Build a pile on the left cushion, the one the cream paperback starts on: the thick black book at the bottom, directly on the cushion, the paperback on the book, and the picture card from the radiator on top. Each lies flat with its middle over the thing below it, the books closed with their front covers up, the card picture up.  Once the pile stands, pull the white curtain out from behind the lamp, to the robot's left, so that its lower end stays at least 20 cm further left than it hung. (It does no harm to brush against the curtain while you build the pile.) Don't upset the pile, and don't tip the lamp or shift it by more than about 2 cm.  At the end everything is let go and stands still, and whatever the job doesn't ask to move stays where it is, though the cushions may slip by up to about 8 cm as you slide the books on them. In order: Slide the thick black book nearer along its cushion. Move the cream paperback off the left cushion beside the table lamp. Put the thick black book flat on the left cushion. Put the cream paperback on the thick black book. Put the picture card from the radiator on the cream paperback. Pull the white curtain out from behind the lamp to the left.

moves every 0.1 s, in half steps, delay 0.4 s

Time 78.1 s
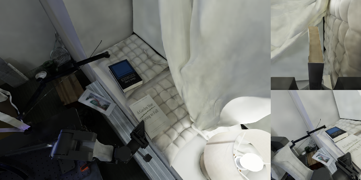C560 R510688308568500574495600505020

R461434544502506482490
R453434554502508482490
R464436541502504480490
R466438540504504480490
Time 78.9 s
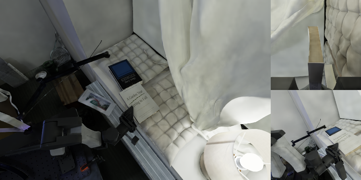C560 R496685327568501573496600502020

R469442545507508483490
R466440554507510483490
R473438540510506482490
R473436538510506482490
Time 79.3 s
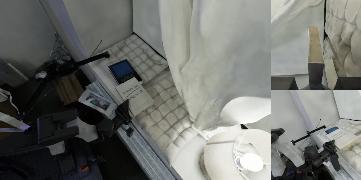C560 R490685337568502573496600501020

R473440544511508485490
R468440555511510485490
R475440540511506485490
R477440541513508485490
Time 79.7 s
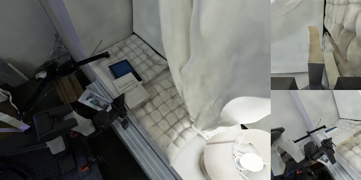C560 R484686347569503572497600499020

R481442546513510485490
R477442560512510487490
R485442548514506488490
R491440549516508488490
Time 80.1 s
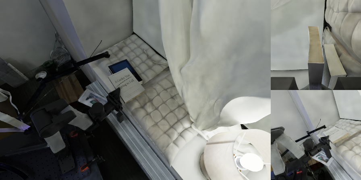C560 R477686357569503572498600497020

R489442555516508488490
R486442563516508488490
R488440553516506490490
R492440544516506490490
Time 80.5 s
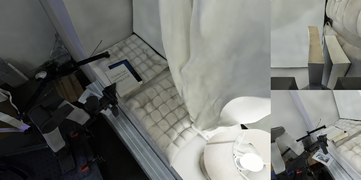C560 R471686366571503571500600496020

R499440537516508490490
R499442537517506493490
R495442534517504493490
R497442529517502493490
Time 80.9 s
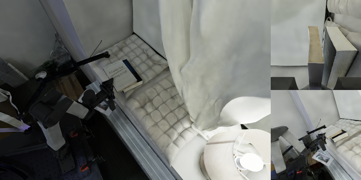C560 R466687375572502569501600495020

R500440525517502493490
R501440523517502493490
R501440523517502493490
R498440525517500493490
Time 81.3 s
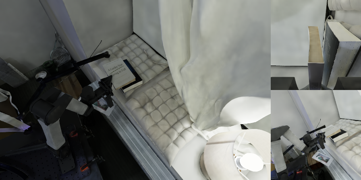C560 R464687380574502568502600495020

R498442525517500493490
R500440519517500493490
R504440514516500495490
R507438511518500495490
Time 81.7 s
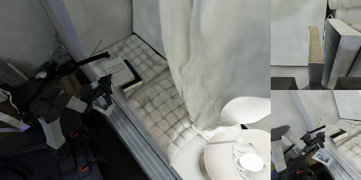C560 R463687383574502567503600494020

R507436511519498493490
R505434510521498494490
R505434510519498493490
R503440509518498495490
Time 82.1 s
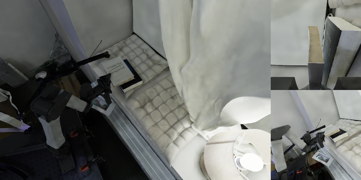C560 R462688384575502566503600493020

R501452504514498496490
R500462500511498497490
R501470498509498499490
R498474499507498498490
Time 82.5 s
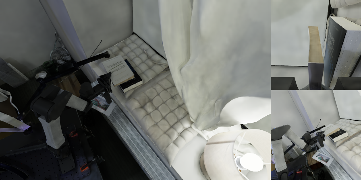C560 R463686385575500566504600496020

R497484501
R497494501
hold
hold
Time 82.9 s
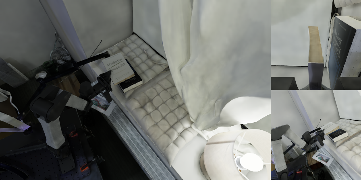C560 R463682385575496566505600500020

hold
hold
hold
R504522493496500505490
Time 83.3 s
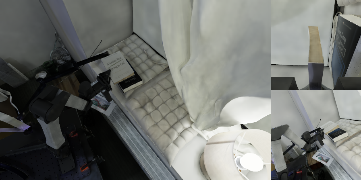C560 R463680386574495567506600502020

R506538489493500508490
R507546485491500508490
R509556484489502509490
R510566482487502508490
R507572483487502508490
R505578483486502510490
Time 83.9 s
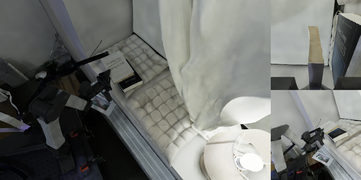C560 R462680386574495568505600503020

R503586484484502510490
R503586484484502510490
R503586484482502509490
R503588484482502509490
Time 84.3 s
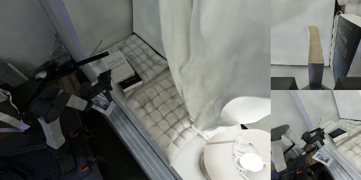C560 R463680385574494567505600504020

R502580482483502507490
R502574482485502508490
R502568482485502508490
R504568482485502508490
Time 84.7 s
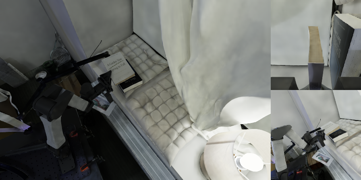C560 R463683386574494567504600504020

R504568482482502509490
R504568482482504509540
R502558486485502508540
R501538492490502505536
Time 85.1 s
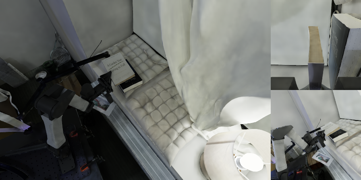C560 R463684386573494568504600504020

R502528494492502504514
R500524494493502502500
R499522496493502502500
R499518496
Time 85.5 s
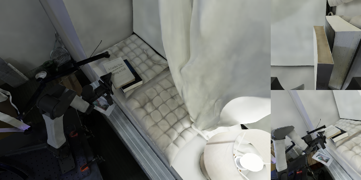C560 R464689384574498567502600501054

R500508500
R500506500
R500504500
hold
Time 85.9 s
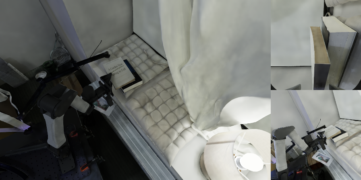C560 R463691384574500567500600499060

hold
hold
R477500480498500499513
R456500461497500501513
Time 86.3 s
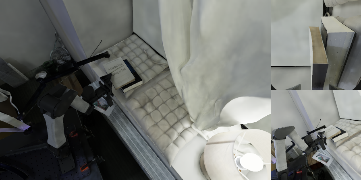C560 R463692383574501567500600498060

R461492465500500500507
R453464468508500496500
R446448466512500495500
R456452473512500495500
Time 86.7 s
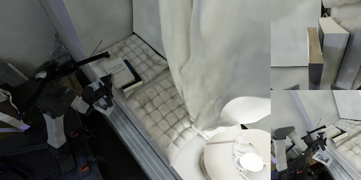C560 R462695381574505567499600495071

R476458488512500495500
R494460500512500495500
R490442512512500495500
R485422522512498495500
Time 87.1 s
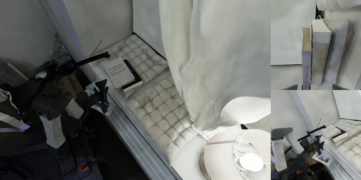C560 R455697374574508566497600491074

R480404529514498494500
R482388536519498491500
R490404532519500491500
R495424523517500493500
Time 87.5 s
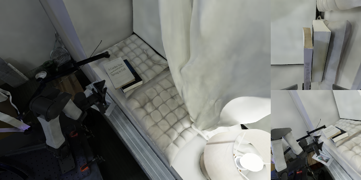C560 R453697372575509566497599490074

R514446523512500495500
R528454530512498495500
R540446540514498494500
R548458540512498495500
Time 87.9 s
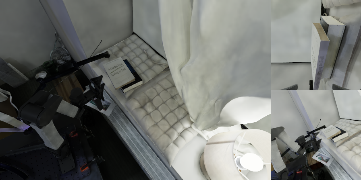C560 R451689375574507566498600492074

R542474539508496496500
R533480536505494497500
R525478533505492497500
R516474528508492496500
